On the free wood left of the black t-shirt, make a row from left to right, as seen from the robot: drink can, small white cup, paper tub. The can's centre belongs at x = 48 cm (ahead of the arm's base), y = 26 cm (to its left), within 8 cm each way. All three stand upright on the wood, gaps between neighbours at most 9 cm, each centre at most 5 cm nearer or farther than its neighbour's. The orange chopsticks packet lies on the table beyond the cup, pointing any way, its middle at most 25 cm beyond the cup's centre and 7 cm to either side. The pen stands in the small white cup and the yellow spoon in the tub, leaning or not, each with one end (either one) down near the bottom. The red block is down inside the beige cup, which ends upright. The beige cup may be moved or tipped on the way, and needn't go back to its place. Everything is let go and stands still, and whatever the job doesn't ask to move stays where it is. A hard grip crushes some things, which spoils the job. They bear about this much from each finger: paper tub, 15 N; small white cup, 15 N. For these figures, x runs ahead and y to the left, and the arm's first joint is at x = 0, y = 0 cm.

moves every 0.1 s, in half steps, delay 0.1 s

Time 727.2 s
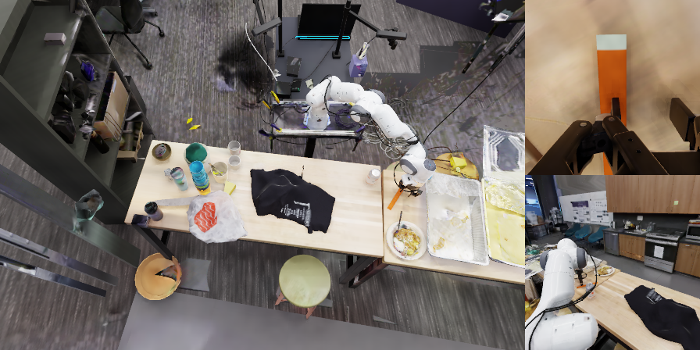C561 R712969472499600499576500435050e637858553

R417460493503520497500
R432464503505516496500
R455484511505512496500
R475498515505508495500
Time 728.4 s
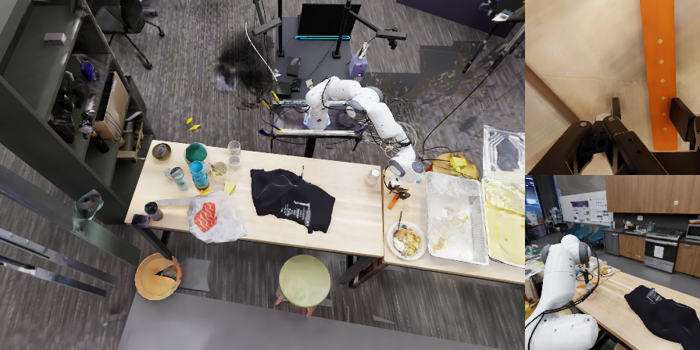C561 R696971470498600498568500427050e631851553

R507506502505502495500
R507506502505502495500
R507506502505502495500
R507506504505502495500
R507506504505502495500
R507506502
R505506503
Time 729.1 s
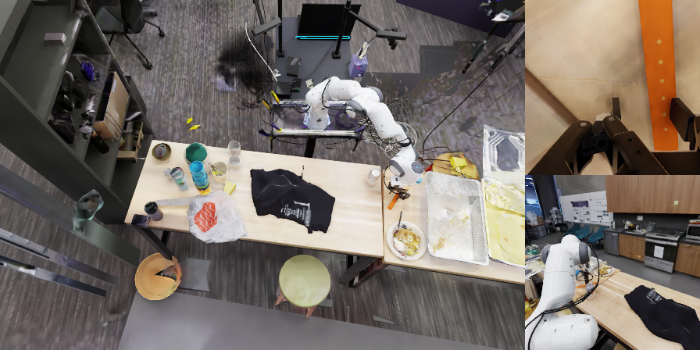C561 R696971470499600499567500425050e631851553

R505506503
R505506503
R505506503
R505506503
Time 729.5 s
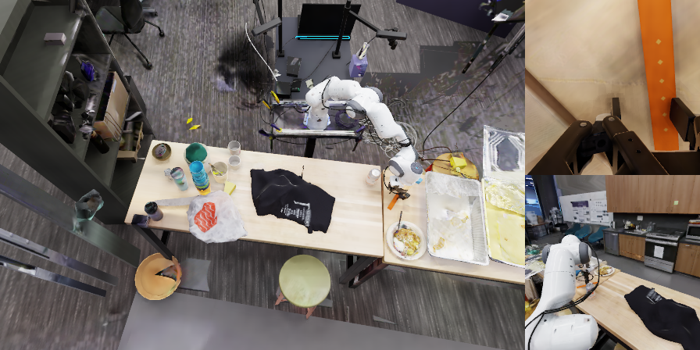C561 R696971470500600500567500425050e631851553

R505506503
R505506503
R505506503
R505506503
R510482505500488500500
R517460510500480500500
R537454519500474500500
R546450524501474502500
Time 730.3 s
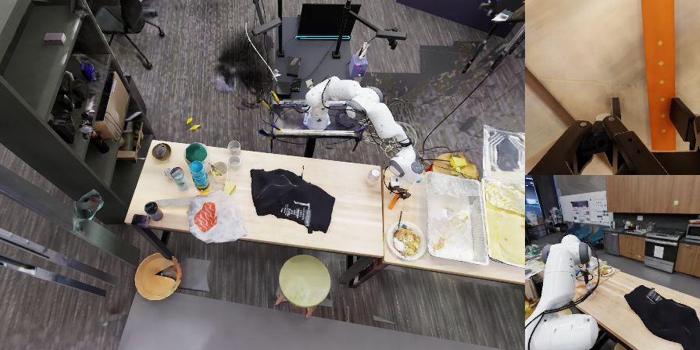C561 R698971471501600500571499429050e631851553

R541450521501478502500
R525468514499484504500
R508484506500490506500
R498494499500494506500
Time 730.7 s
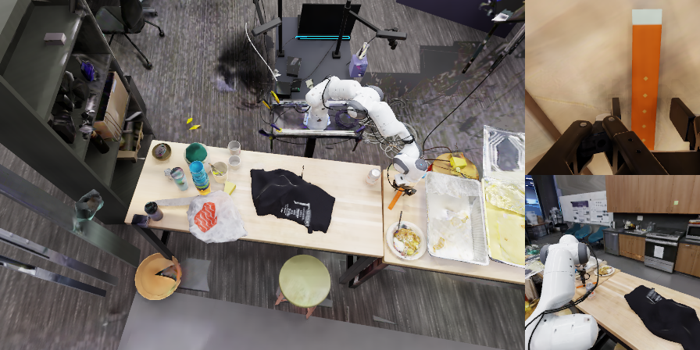C561 R705969474503600500577498437050e632851554

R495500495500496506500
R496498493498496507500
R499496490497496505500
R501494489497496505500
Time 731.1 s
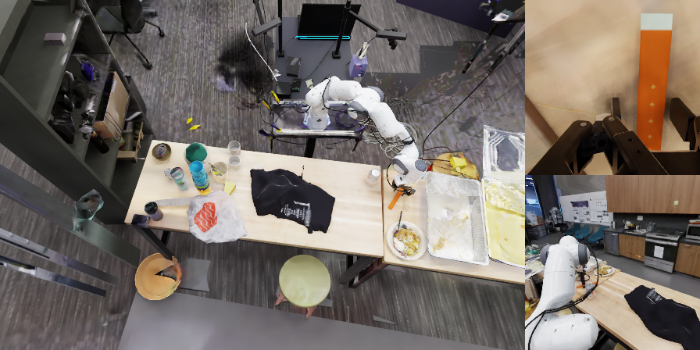C561 R705972475502600502578500438050e633852554

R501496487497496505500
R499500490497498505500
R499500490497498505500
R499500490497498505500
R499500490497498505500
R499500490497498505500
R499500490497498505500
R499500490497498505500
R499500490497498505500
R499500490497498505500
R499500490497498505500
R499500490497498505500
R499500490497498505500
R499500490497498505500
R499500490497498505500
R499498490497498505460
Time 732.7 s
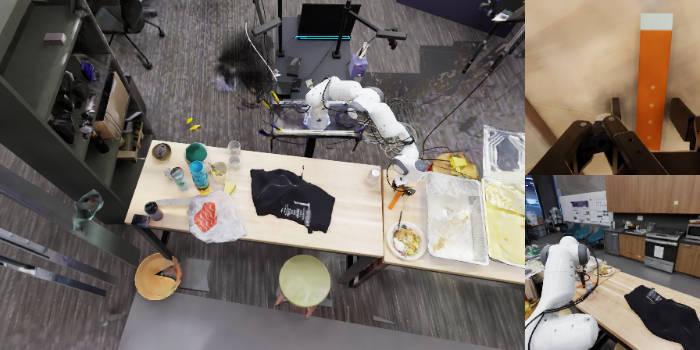C561 R705972475502600502579500438050e633853554

R499498490497498505460
R499496490497498505460
R497498490497498505463
R496494493495498505472
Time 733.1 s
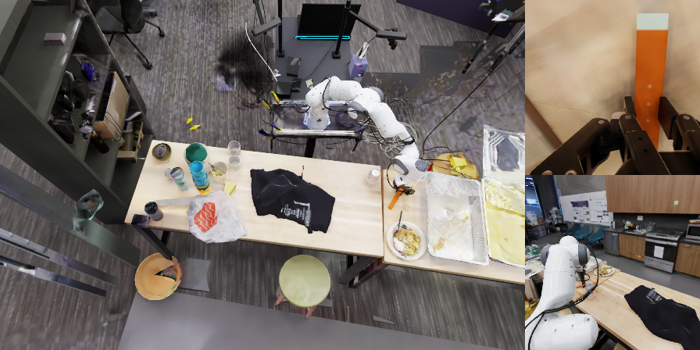C561 R705971475502600502578500438024e633852554

R496494493495498505481
R496468493495498505481
R494440493495500505481
R478420488495500505490
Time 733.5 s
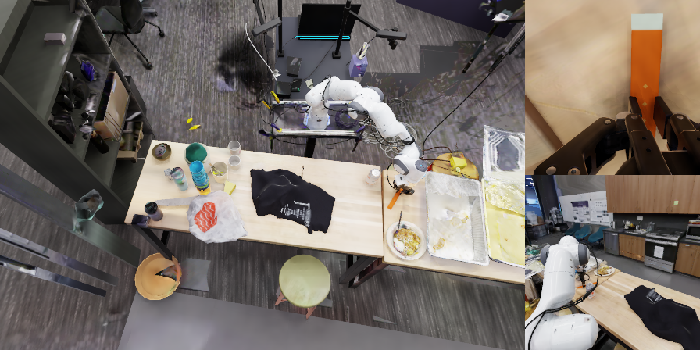C561 R705971475502600502579500438019e633852554

R458402483495502505490
R429408477496502507490
R407422479498502509490
R391440481498502509490
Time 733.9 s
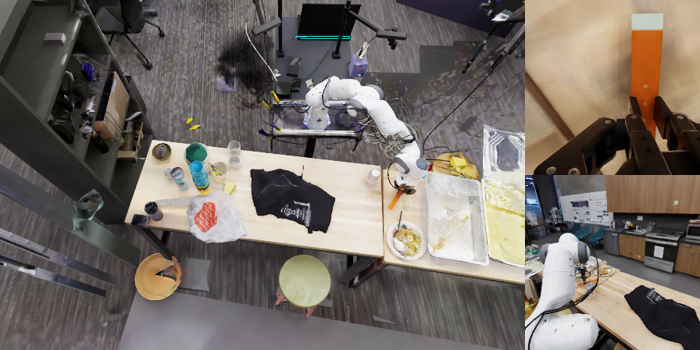C561 R702964471502600499578498437019e631849554

R385452485500502508490
R386458487500502506490
R390460486498502507490
R394460485
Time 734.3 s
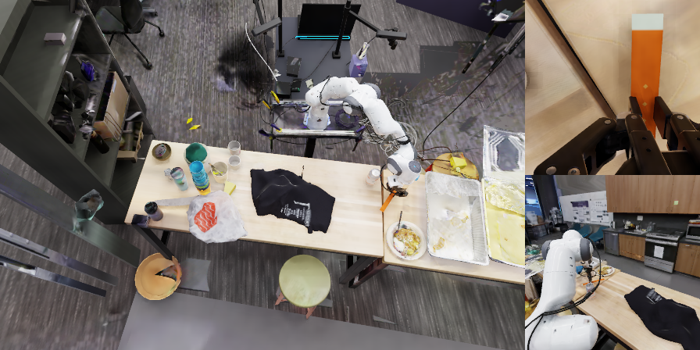C561 R688962467500600500577500436019e625845554

R396460484
R398462484
R398464484
R399466483
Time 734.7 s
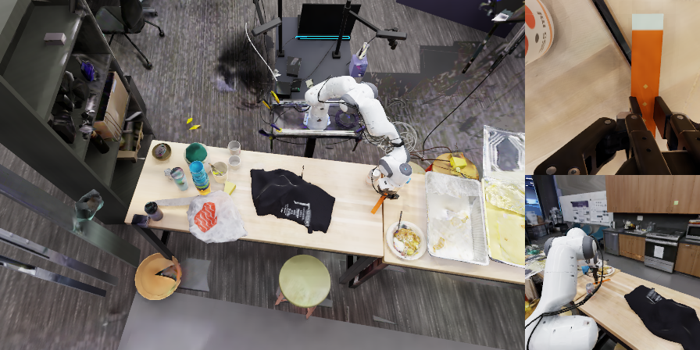C561 R674961463499600500576501435019e620842554

R399468483
R401468482
R404470484
R404470484
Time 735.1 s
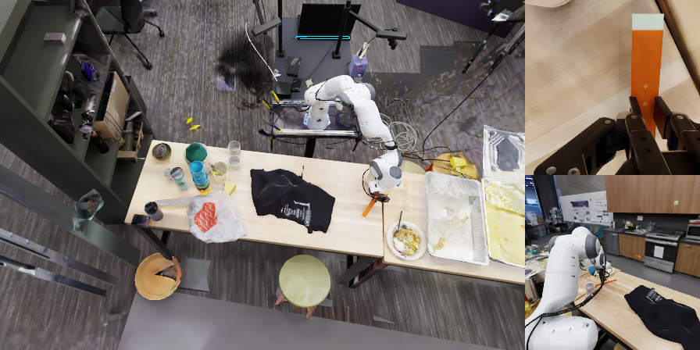C561 R660962458498600500577501436019e615840553

R406472483
R411476486
R420480488
R438480493
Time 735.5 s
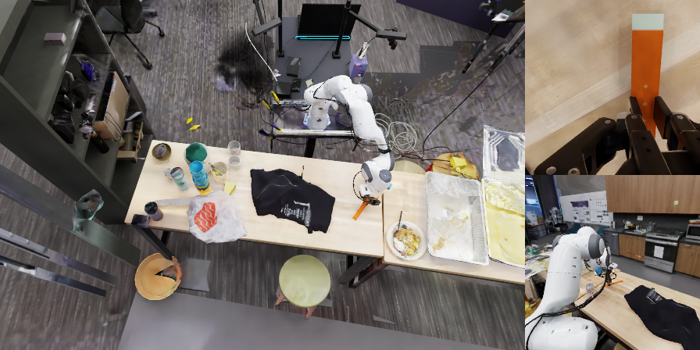C561 R645963454498600499576501436019e611839551

R460490499
R478496502
R488502503
R492504502
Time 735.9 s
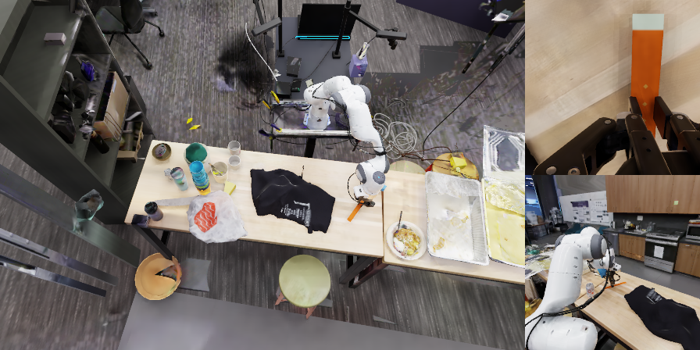C561 R640965453498600499577501436019e609840550

R494504500
R493498498
R493496496
R493496496
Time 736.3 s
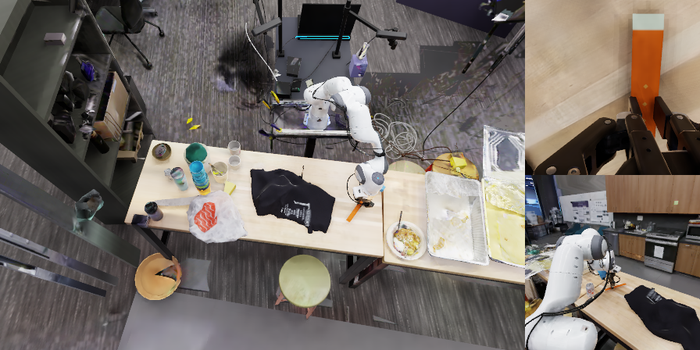C561 R640969454498600500577501436019e609841549

R493498496
R493496496
R493490496
R495484495
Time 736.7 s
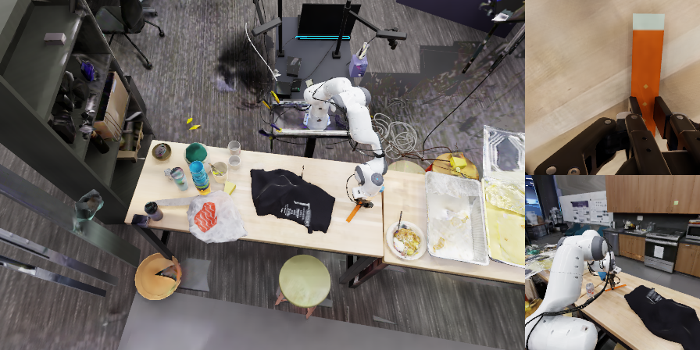C561 R640971454498600500577501436019e609842549

R495482495
R495482495
R495484495
R495484497
R496484499
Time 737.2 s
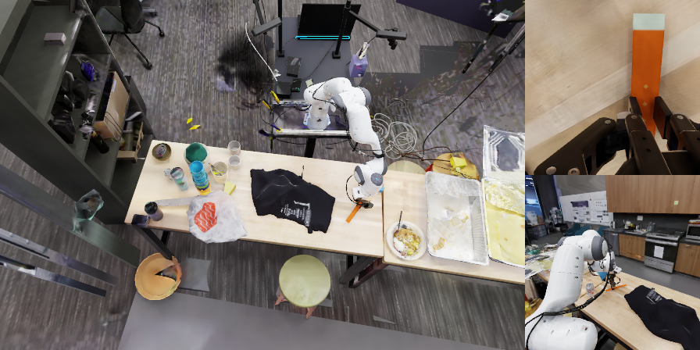C561 R639970453498600499577501436019e609842549

R498486501
R499490502
R500496506
R498500509
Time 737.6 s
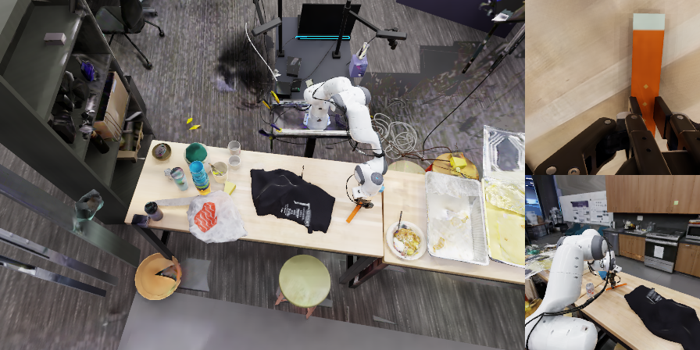C561 R639968452499600498577500436019e609841549

R498502509
R498502509
R500500506
R499498504
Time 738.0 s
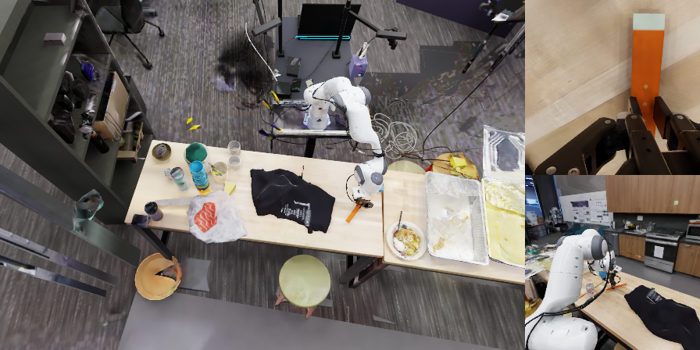C561 R639969453498600498577500436019e609841549

hold
hold
hold
hold
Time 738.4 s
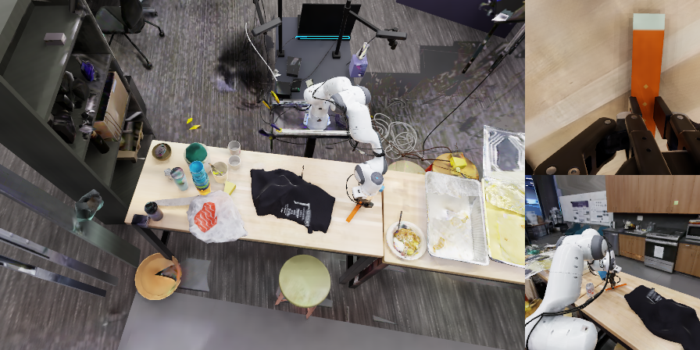C561 R639969453498600499577500436019e609841549

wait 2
R499506498500502500490
R499512498
R499518498501502498490
R499522498
R501520496
R502518491
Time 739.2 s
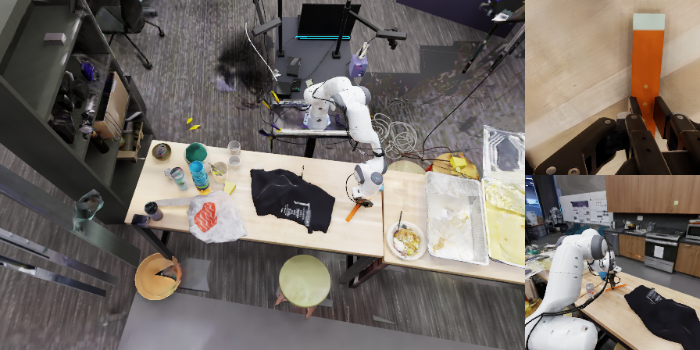C561 R639969454498600500577501436019e609841549

R503516489
R503514489
R503514489
R503514489
R503514489
R507510488
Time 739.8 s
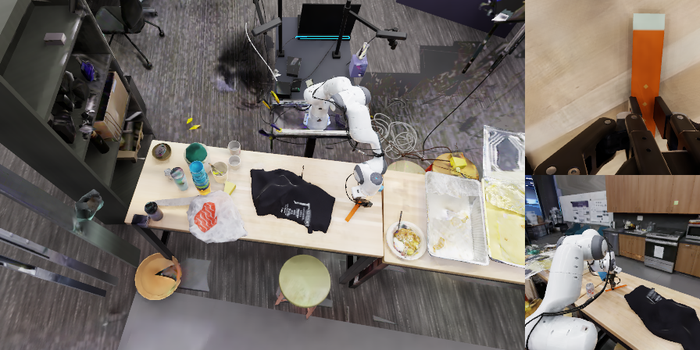C561 R638970455498600500577502436019e609841549

R509506487
R509504489
R508504491
R505504496
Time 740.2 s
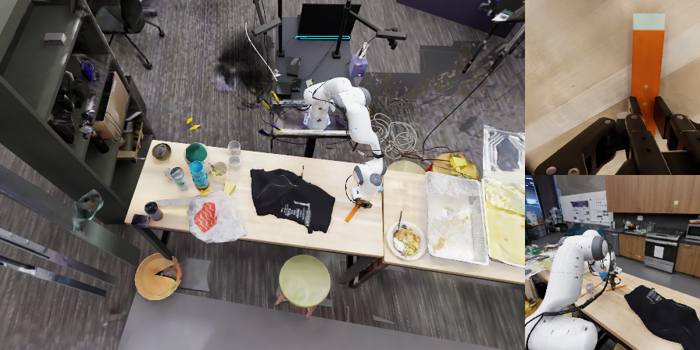C561 R639971453499600499576501435019e609842548

R504504499
hold
hold
hold
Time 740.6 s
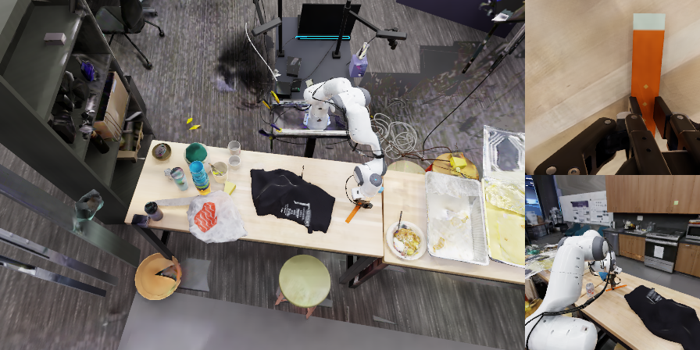C561 R639971453499600499576500435019e609842548

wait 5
R499502502502500499514
R499500502502500499510
R499456502502500499510
R497408503
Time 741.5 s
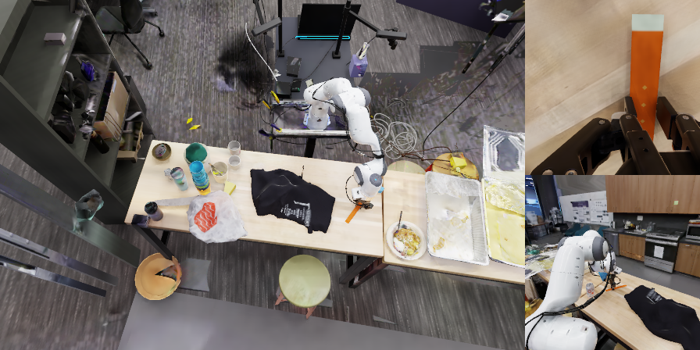C561 R640971453500600499576500435030e609841549

R495362504
R494326508
R492356515
R491354519
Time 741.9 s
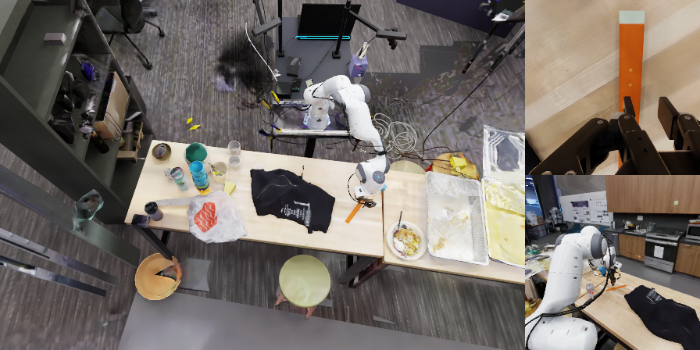C561 R640958451500600498576499435029e607838552

R490356522
R489342520
R490328517
R491320519
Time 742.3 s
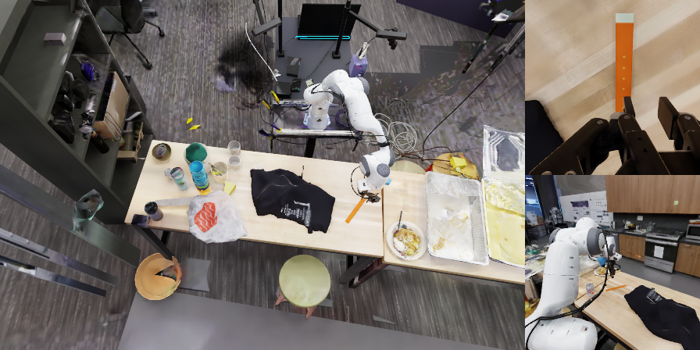C561 R641936450501600499576499435029e605830558

R491320519
R489368520
R489418520
R488460518
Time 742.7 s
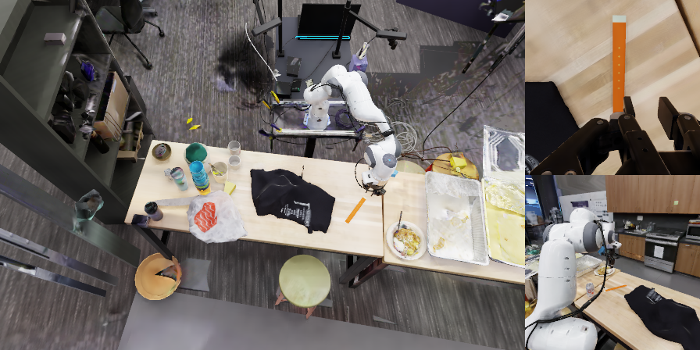C561 R641918451501600498576498435029e603826563

R488480518
R490484517
R490482515
R491482513
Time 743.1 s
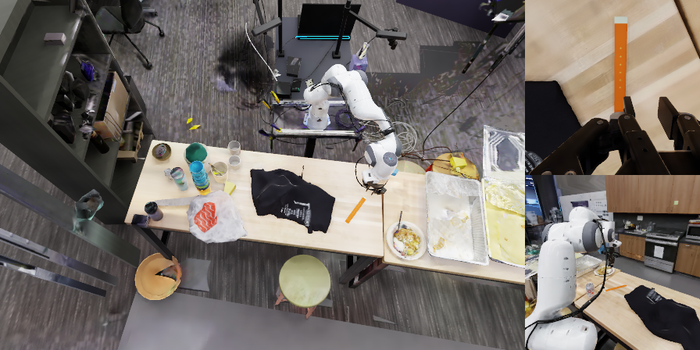C561 R640916451501600499576499435029e603826564

R492482509
R493484506
R495490504
R494496502
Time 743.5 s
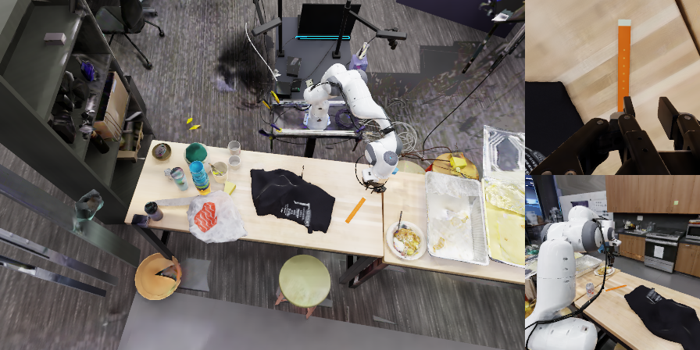C561 R640914453500600500576500435029e603825565

R496502499
R496504499
R498506501
R498506501
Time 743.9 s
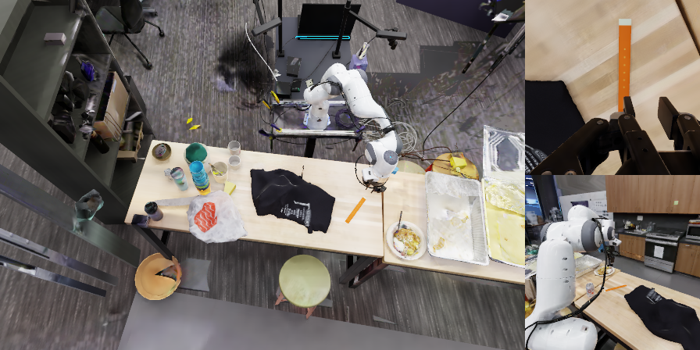C561 R640913453500600500576500435029e602825565

R498506501
R498504501
hold
hold
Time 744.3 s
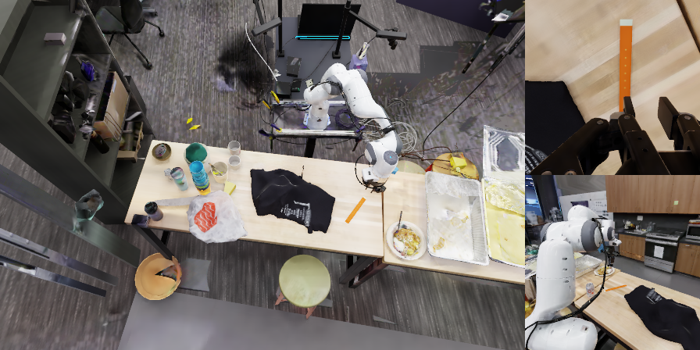C561 R639914453500600500576500435029e603825565

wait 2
R486502494e498500499
R447508482499502502500e488502495
R387514468498504507500e472502489
R319524456498506509500e453504482
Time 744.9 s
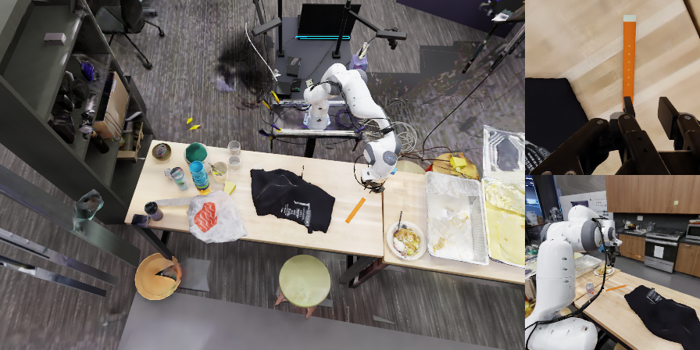C561 R635914452498600500576502435029e601825565

R251532453501508510500e435506477
R196540462501508512500e419508478
R278532474502504508500e439508482
R259536492502504508500e433510484
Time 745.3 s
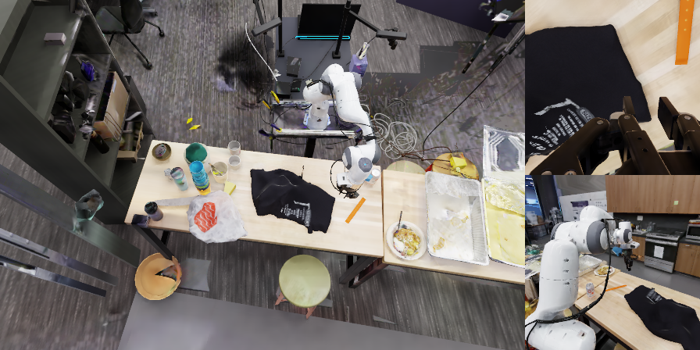C561 R591919447490599503571509430029e591825563

R228538515505504511500e422510489
R292532514502502508500e440508492
R245536540504504507500e422510497
R213538574509506508500e412510504
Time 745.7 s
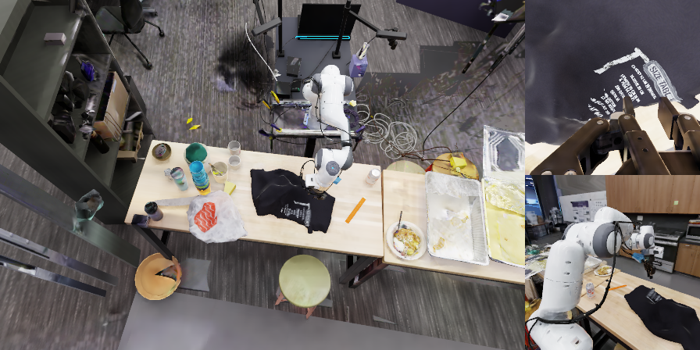C561 R553923451484599506568515428029e581826562

R284530560506502507500e433510505
R259534590508504506500e420510512
R249536620510504505500e416510520
R316528590507502504500e436510516
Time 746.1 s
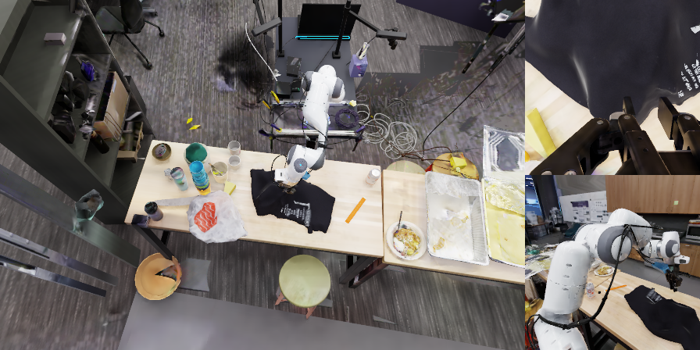C561 R517926465480597513564523427029e571827563

R304530616509502502500e429510522
R307530634511502501500e429510529
R305530654511502501500e427510535
R322528655510502499500e431510536
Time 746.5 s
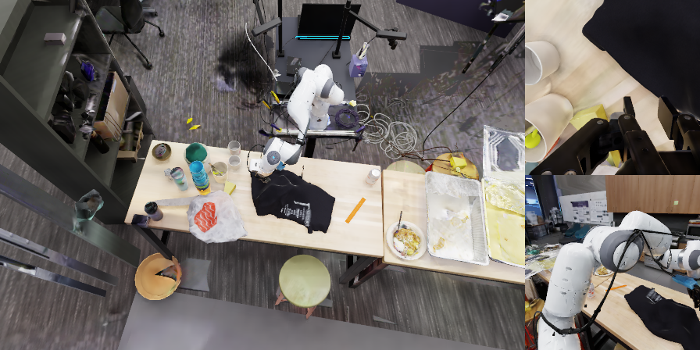C561 R484930487478595521561530426029e561828567

R362524629506502498500e443508533
R416518578e461506524
R464514527e478506510
R492510494
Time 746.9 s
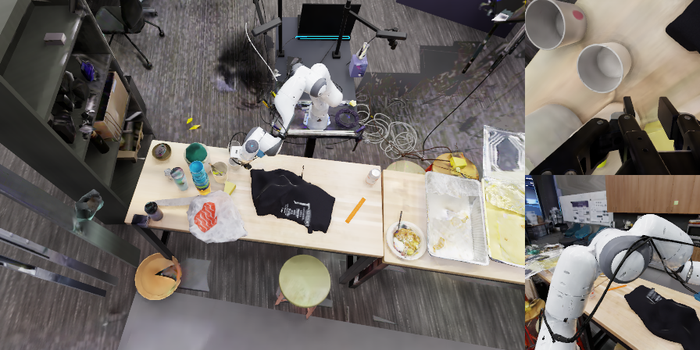C561 R461932509479594527558534426029e553828572

R503508482
R501506483
R498506486
R495506489
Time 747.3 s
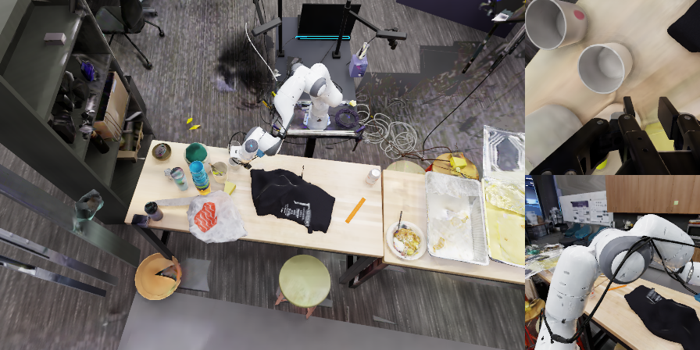C561 R462933509479594526559534427029e553828573

R495506491
R495504495
R495504497
hold
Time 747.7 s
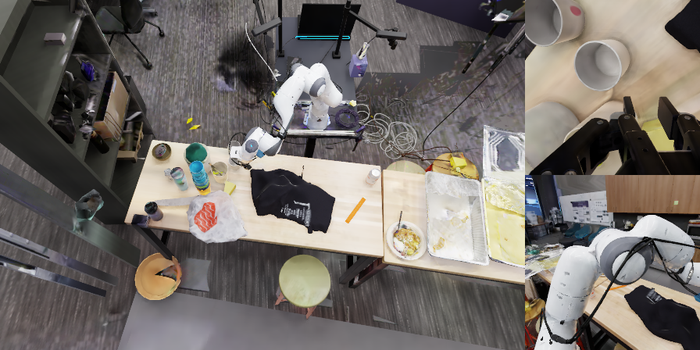C561 R461933508479594525560533427029e552829573

hold
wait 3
R492520515
R486542531
R488540530
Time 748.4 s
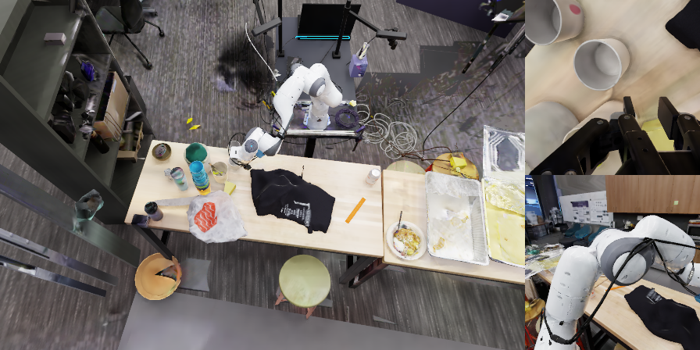C561 R460935508479595525560533427029e551829573

R490548536
R491544536
R493542535
R496528528
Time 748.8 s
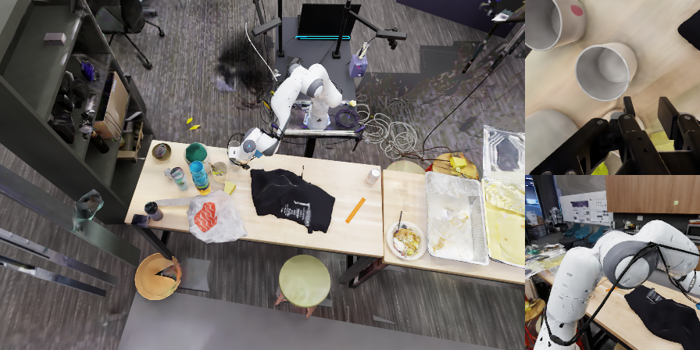C561 R459942512479595525560532427029e550830573

R496526524
R495522520
R495522520
R495522520
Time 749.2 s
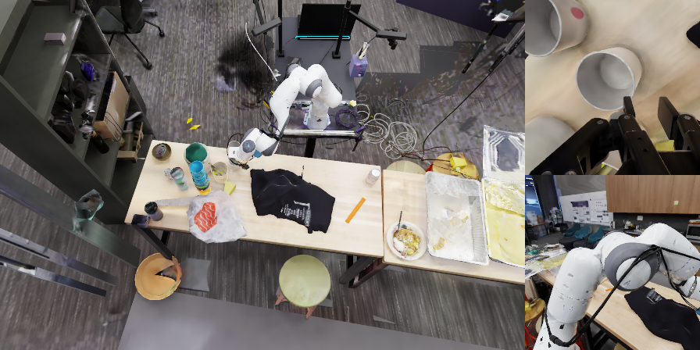C561 R458946515479595525560532427029e548831573

R497520518
R497520518
R497518518
R497516518
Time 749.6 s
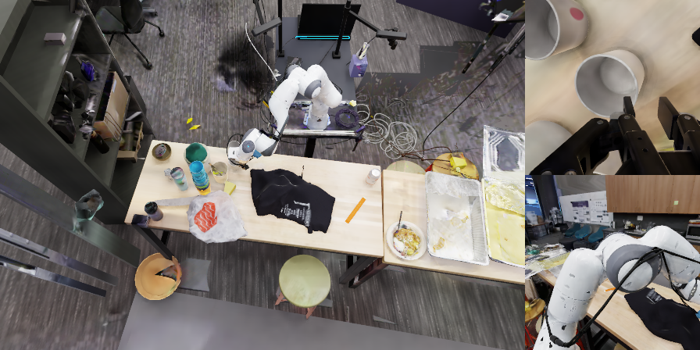C561 R457949516479595525560532427029e547832573

R498510515
R499506513
R499502511
R498500509
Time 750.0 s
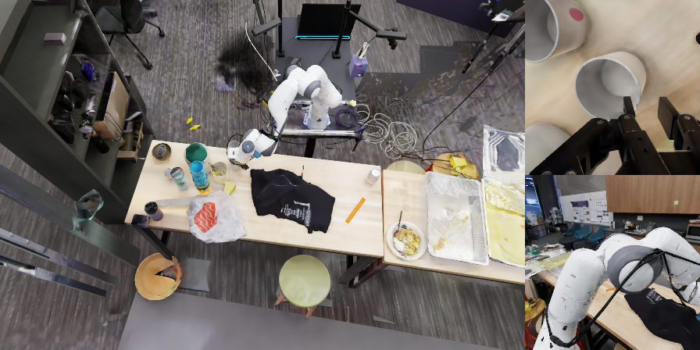C561 R457951517479595525560532427029e547832573

R500500508
R502498506
R504498501
R504496499
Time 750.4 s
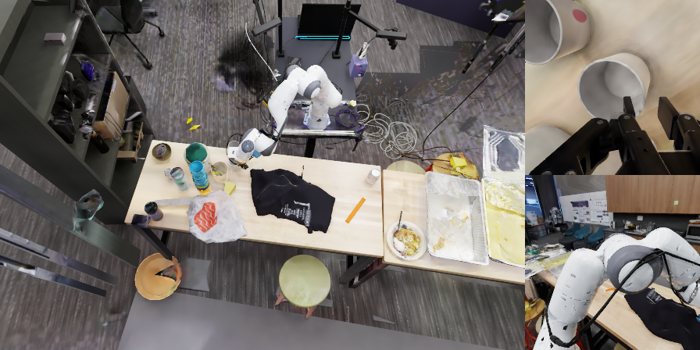C561 R456951518479595525560533427029e547832573

R504496499
R502496501
R502496501
R501496502
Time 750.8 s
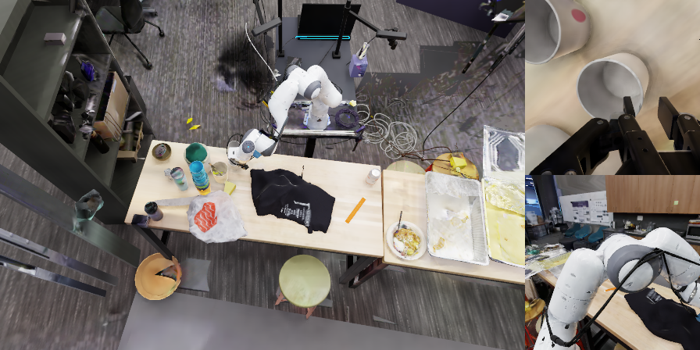C561 R456951518479594525560533427029e547832572

R502496501
R502496501
R502498501
hold
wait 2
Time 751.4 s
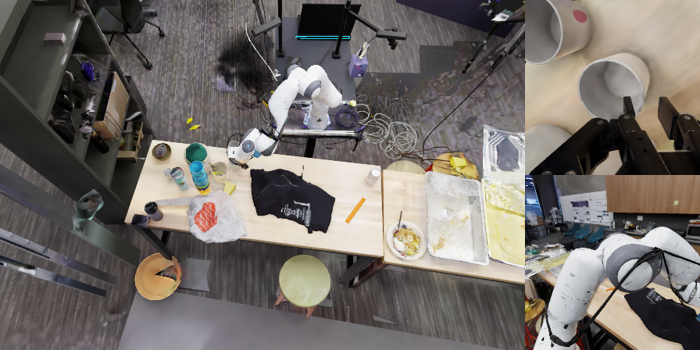C561 R457951518479594525560533427029e547832572

R497518505
R496532509
R493540510
R488544508
R485542504
R484540501
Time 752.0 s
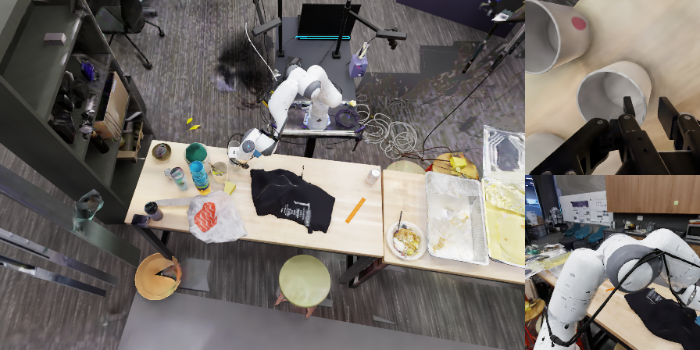C561 R457954520479595525560533427029e547832572

R484536501
R483534499
R482534501
R482534501
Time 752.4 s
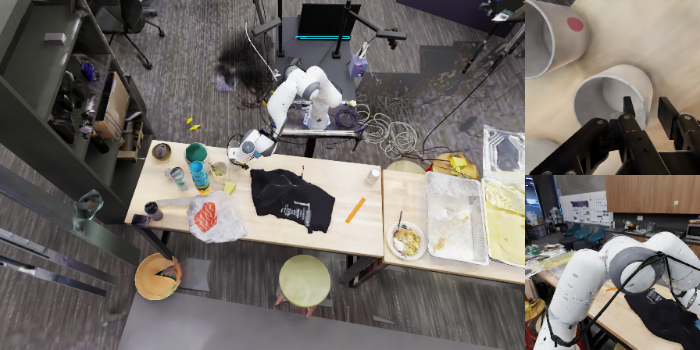C561 R457958521479595525560532427029e546833572

R483530499
R485524498
R486518496
R486514496
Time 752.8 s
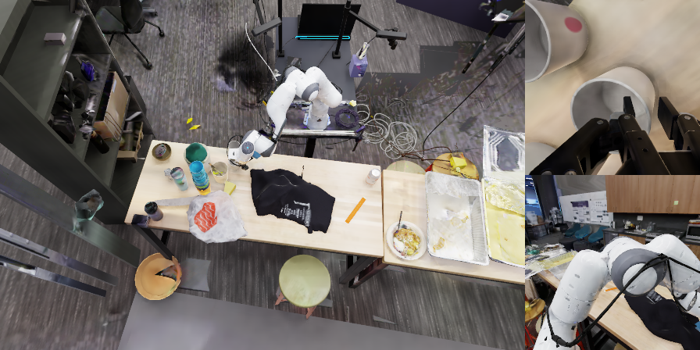C561 R456960522480595525560532427029e545834571

R486514496
R486514496
R486514496
R488510495
R491506492
